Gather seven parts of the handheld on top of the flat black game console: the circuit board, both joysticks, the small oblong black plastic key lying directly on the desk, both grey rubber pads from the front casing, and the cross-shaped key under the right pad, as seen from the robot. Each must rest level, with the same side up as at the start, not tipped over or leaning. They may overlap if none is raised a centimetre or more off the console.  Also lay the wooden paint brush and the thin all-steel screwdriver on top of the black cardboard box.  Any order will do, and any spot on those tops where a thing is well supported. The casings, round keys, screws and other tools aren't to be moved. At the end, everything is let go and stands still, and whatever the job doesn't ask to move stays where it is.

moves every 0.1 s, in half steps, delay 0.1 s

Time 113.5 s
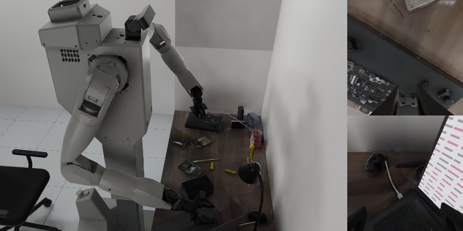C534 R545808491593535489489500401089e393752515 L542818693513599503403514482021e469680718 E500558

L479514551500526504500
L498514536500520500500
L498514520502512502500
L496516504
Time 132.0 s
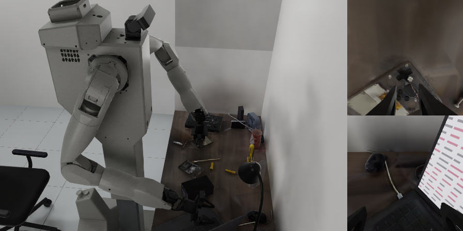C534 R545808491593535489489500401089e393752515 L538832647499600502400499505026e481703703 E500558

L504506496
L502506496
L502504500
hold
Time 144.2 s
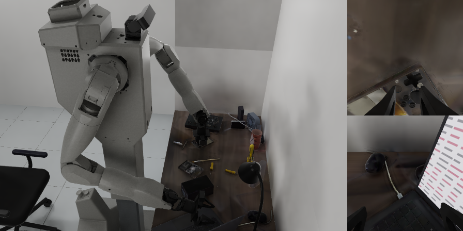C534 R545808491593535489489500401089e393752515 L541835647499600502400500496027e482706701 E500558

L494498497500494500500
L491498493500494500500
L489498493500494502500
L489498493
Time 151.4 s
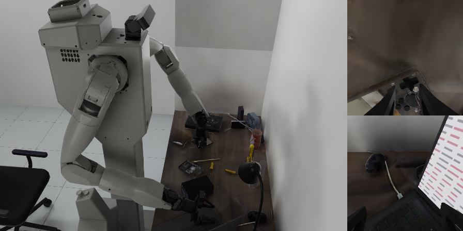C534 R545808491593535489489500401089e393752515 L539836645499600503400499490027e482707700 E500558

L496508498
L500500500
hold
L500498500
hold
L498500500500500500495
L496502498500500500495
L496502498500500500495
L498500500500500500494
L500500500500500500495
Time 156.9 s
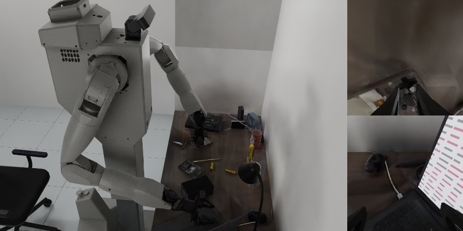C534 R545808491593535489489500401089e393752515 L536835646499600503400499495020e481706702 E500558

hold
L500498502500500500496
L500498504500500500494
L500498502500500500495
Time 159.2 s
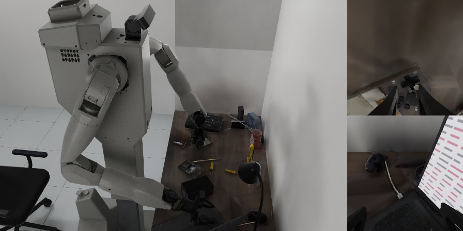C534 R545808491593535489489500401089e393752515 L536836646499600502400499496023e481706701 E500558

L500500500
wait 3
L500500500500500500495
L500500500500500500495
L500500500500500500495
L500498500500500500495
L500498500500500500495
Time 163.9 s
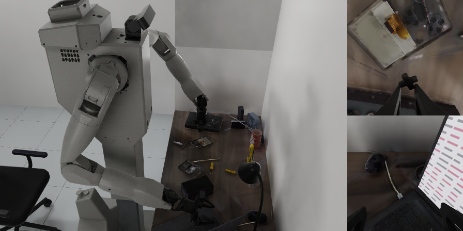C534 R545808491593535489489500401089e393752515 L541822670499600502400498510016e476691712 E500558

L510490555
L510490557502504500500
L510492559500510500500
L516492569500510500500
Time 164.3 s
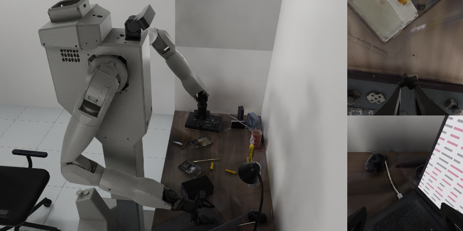C534 R545808491593535489489500401089e393752515 L544820681499600502401498515016e475688713 E500558

L512492551
L507502546500504500500
L504510536498506500500
L504514534500506500500
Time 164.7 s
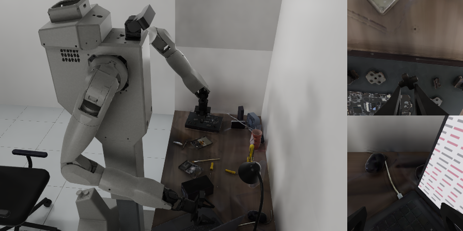C534 R545808491593535489489500401089e393752515 L546820692499600503402498519016e474687714 E500558

L505512526
L501516508
L500518498
L497520494
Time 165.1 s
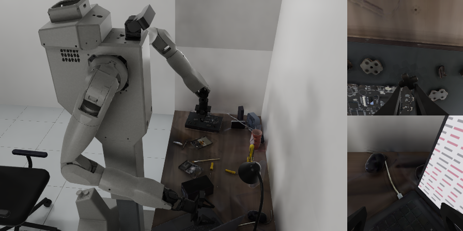C534 R545808491593535489489500401089e393752515 L547822697500600503402499521016e475688713 E500558

L495520494
L494516497
L496514498
L498514498
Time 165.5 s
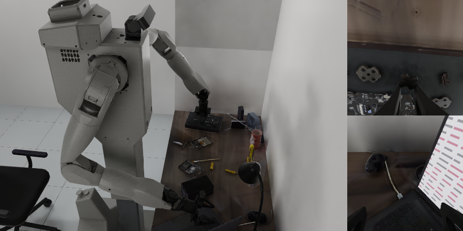C534 R545808491593535489489500401089e393752515 L547825696499600503402499521016e476689712 E500558

L498510498
L498506496
L498504496498502500514
L498504496500502500510
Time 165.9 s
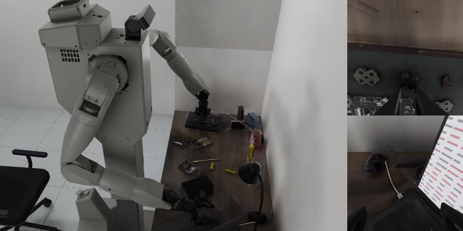C534 R545808491593535489489500401089e393752515 L547826696499600503402499521018e476690712 E500558

L498502498500500500505
L498502496
hold
hold
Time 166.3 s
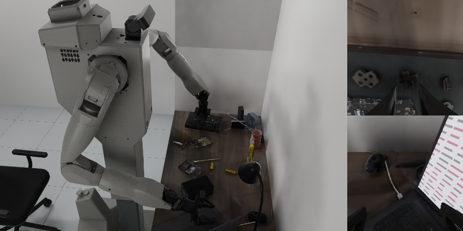C534 R545808491593535489489500401089e393752515 L546826696499600503402499522026e476690712 E500558

hold
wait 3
L502474500
L502452500
L485450477500504500494
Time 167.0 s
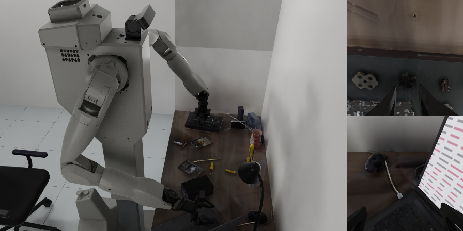C534 R545808491593535489489500401089e393752515 L545826695499600502403498522026e476690712 E500558

L478456464500506498494
L471470455500506498500
L466486449500506500500
L461496442500508500500
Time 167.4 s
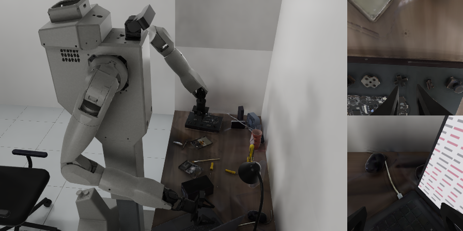C534 R545808491593535489489500401089e393752515 L542818688500600503403499525020e472685715 E500558

L457500438500508500500
L455500437498508502500
L457500438498508500500
L461498438500508500500
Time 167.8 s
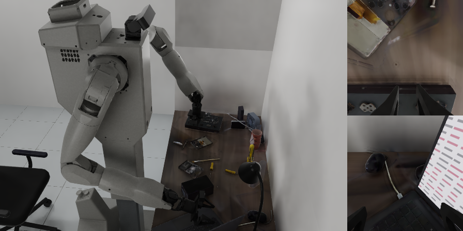C534 R545808491593535489489500401089e393752515 L534819676500600502405499530020e471685715 E500558

L457500436500508500500
L457500436500508500500
L456500432498508500500
L461506438498508500500
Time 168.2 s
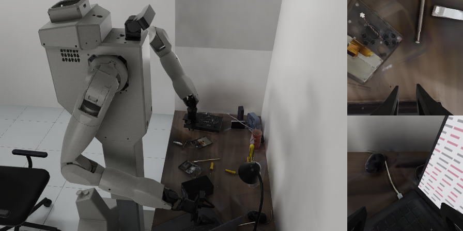C534 R545808491593535489489500401089e393752515 L526819665500600503406499534020e471686715 E500558

L468510449500508500500
L473510459500506500500
L478506466e493518495
L488512479e491518495
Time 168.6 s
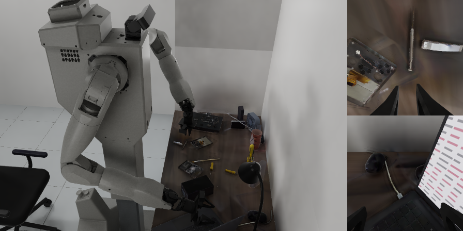C534 R545808491593535489489500401089e393752515 L520821655501600502408500538020e471689714 E500558

L485520492
L479522496
L492514499
L498512498
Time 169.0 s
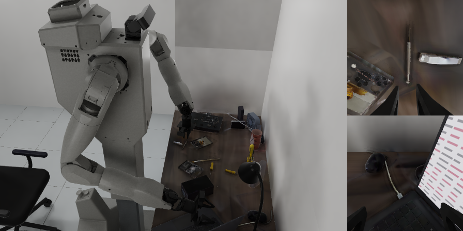C534 R545808491593535489489500401089e393752515 L518825653500600502408499539020e471693713 E500558

L500512498
L498512498
L498506498
hold
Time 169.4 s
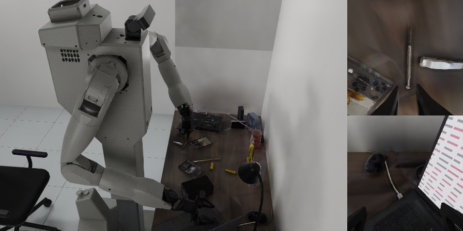C534 R545808491593535489489500401089e393752515 L518827653500600502408500538020e471694712 E500558

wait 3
L500504502
L500510500
L498512500
L496512498
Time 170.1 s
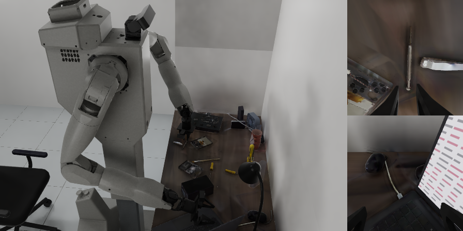C534 R545808491593535489489500401089e393752515 L518829653501600502408500538020e471695711 E500558

L498512498
L498510498
L498510498
L498512496
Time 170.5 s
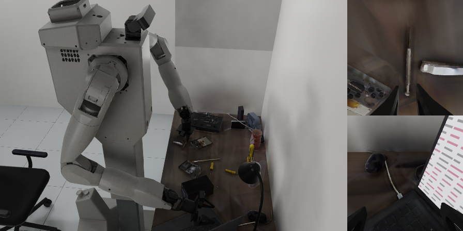C534 R545808491593535489489500401089e393752515 L518831653501600503408500538020e472697711 E500558

L498512498
L498512496
L500512496
L498510498
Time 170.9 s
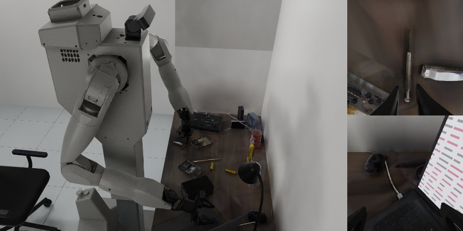C534 R545808491593535489489500401089e393752515 L518834653501600503408500538020e472698710 E500558

L498508496
L498506498
L498506498
L498504498
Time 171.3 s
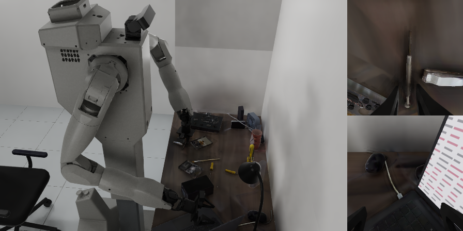C534 R545808491593535489489500401089e393752515 L518836653501600503408500538020e472699709 E500558

L498506498
L500506496
L500500500
hold
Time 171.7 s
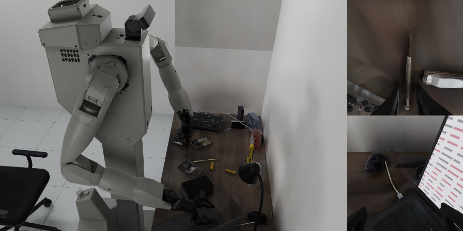C534 R545808491593535489489500401089e393752515 L517836653500600503408499538020e472700709 E500558

L500498500
hold
L500498500500500500495
L500498500500500500495
L498500500500500500495
L498498500500500500495
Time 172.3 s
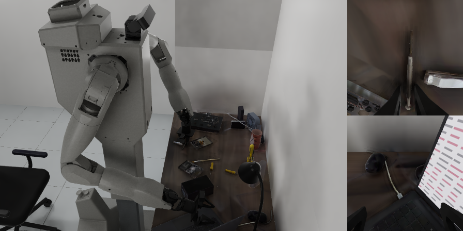C534 R545808491593535489489500401089e393752515 L518836653501600502408500538016e472700709 E500558

L498498500500500500495
L496498500500500502495
L496498500500500502495
L496498502500500502495
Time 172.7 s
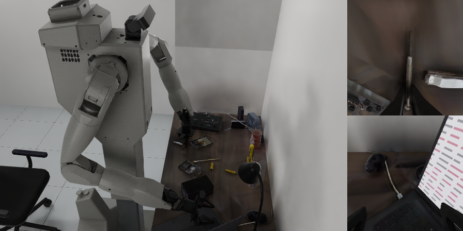C534 R545808491593535489489500401089e393752515 L518836653501600502408500538007e472700709 E500558

L498498500500500500495
L498498500500500500495
L498498500500500500495
L498498500500500500507
L500498500
hold
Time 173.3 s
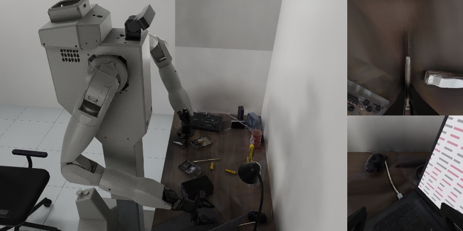C534 R545808491593535489489500401089e393752515 L518836653501600502408500538005e472700709 E500558

hold
L503474506
L507448507
L512430485500504500500
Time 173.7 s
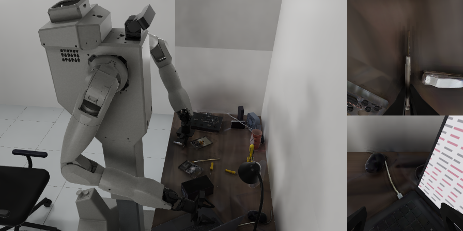C534 R545808491593535489489500401089e393752515 L516835653499600502408499539005e472699709 E500558

L522424463502508496500
L531444436499512494500
L527468417496514496500
L525482415498516496500
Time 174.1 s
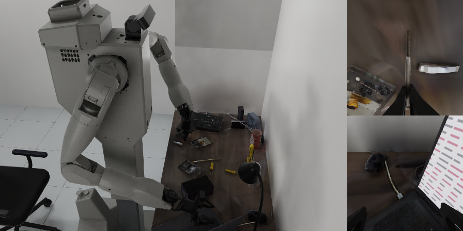C534 R545808491593535489489500401089e393752515 L517824647499600503410497544005e473695711 E500558

L518488444498510496500
L520486440498510498500
L521484435498512498500
L528482423498514496500
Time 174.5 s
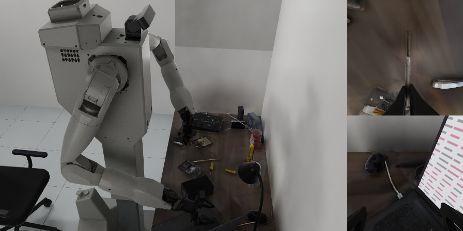C534 R545808491593535489489500401089e393752515 L518823636498600503414497552005e477700707 E500558

L522486439498510496500
L521484437498510496500
L517484434500512498500e519528472
L522484421498514498500e524532465
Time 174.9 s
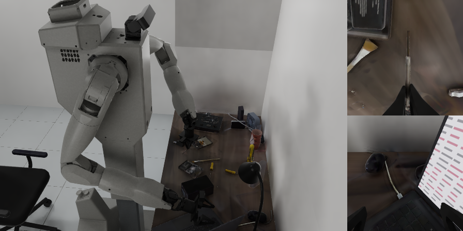C534 R545808491593535489489500401089e393752515 L520822625499600504419497559005e482704702 E500558

L521486437496508496500
L508490443498510498500
L515486438500512498500
L524484421498516498500
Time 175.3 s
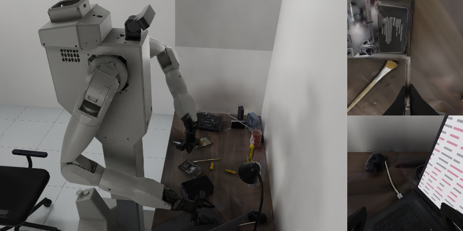C534 R545808491593535489489500401089e393752515 L521821614499600504424497565005e486709697 E500558

L527482435496510496500
L524484439498510496500
L520484440500512498500
L522486425498514498500e527526453
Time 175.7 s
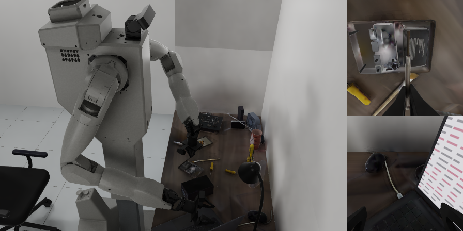C534 R545808491593535489489500401089e393752515 L524819602499600503429497570005e491713690 E500558

L521484437496510496500e514522466
L517484438496510496500
L513488438500512498500
L516488426500516500500
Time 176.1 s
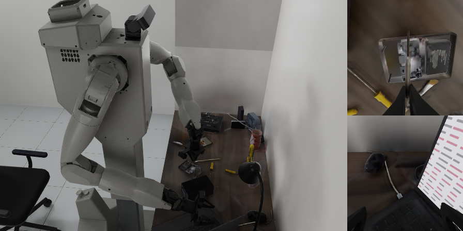C534 R544808491593535489489500401089e393752515 L526818591500600503435498576005e496717683 E500558

L519484438496510498500
L527480437495510494500
L523484437500512496500
L520484423500516498500
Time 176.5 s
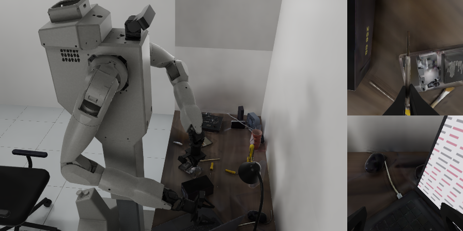C534 R544808491593535489488500401089e393752515 L527817580500600503441498581005e500721675 E500558

L517482436496510498500e515516458
L519480438496510496500e513516458
L519486437498512498500
L510492426500514500500
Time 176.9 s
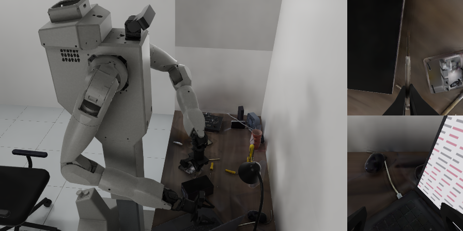C534 R544808491593535489488500401089e393752515 L531815568501600502448499586005e505724666 E500558

L511484438498510498500
L515482440496510498500
L521488449498510498500
L521494451500510498500
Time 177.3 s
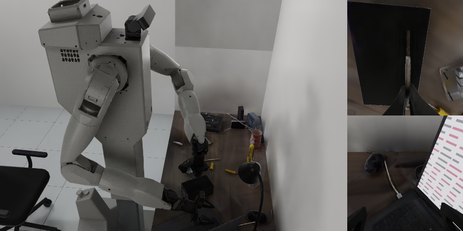C534 R544808491593535489488500401089e393752515 L530815558500600502455498589005e508726657 E500558

L514490448498510498500
L510488463498508498500e501510472
L510498479e492512483
L507510487
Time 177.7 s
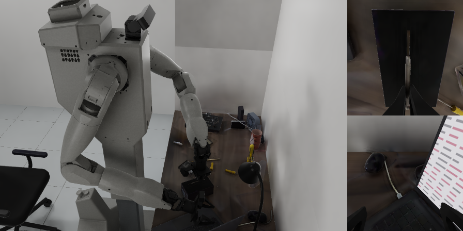C534 R544808491593535489488500401089e393752515 L532814550501600502461499592005e510727651 E500558

L497520494
L499514492
L505506487
L506504485
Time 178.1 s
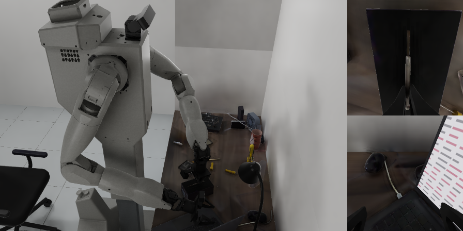C534 R544808491593535489488500401089e393752515 L532818550500600503461498592005e508729649 E500558

L507506487
L505504489
L505498491
L506494495e492504499
